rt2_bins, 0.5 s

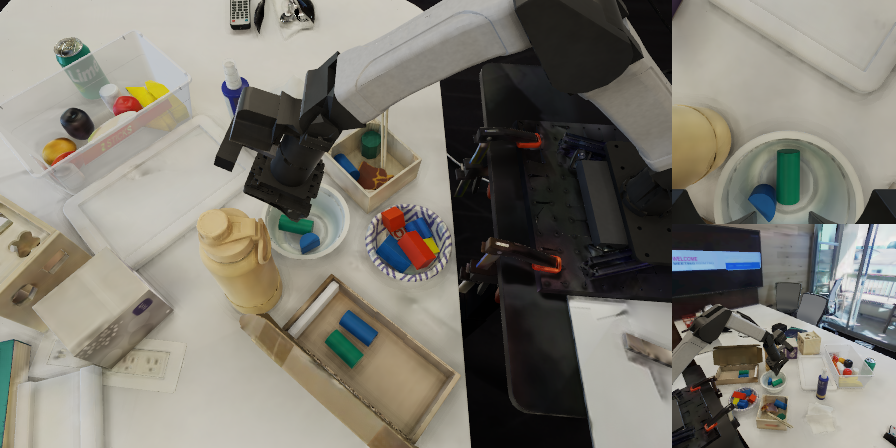R 503 0 107, 37 -3 -93, -16 -99 -3, 43. Camera 424 341 723, 3 -45 -89, -100 -7 0

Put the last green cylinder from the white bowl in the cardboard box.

0 128 128 127 128 128 128 109
